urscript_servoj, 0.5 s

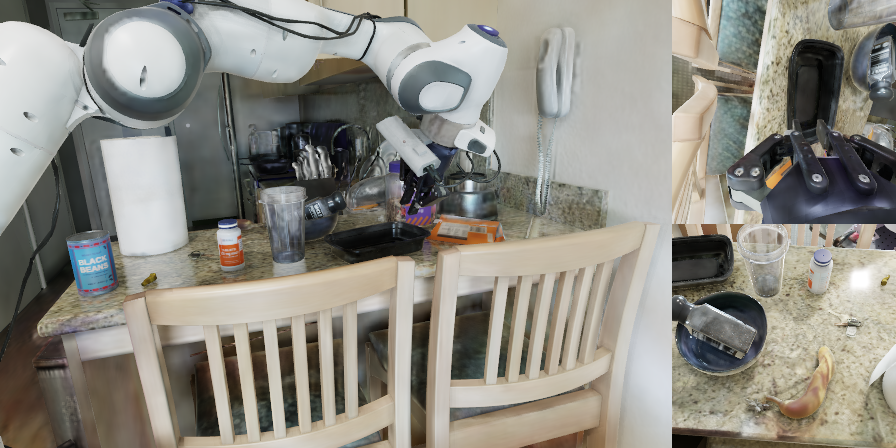R joints -34 39 -6 -64 38 99 -9, 668 -348 130, 33 44 -84, 54 64 55, 27. Camera -178 -560 325, 88 39 -26, 39 -92 -5
servoj([-0.5996, 0.6851, -0.1078, -1.1212, 0.6670, 1.7359, -0.1544])
rq_move(179)

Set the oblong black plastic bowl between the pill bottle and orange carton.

servoj([-0.5986, 0.6808, -0.1070, -1.1313, 0.6692, 1.7415, -0.1591])
rq_move(178)
